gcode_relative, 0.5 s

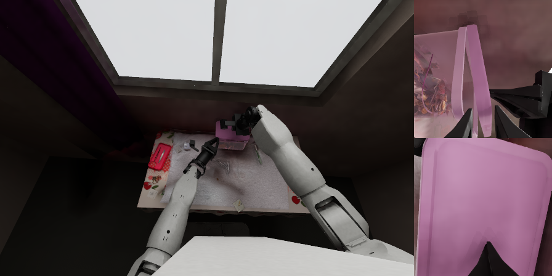R 598 -78 139, 23 26 -94, 96 8 26, 0. L 542 8 125, 83 -56 -1, -2 -4 100, 19. Base. Head 0 62. Camera 160 60 878, 46 0 -89, 1 -100 1

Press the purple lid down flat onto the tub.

T1 G91 G1 X-9.5 Y-3.3 Z-14.7 A0.0 B0.7 C0.1 S0.0
T2 G91 G1 X-15.2 Y8.3 Z0.5 A0.0 B0.1 C-0.1 S19.2
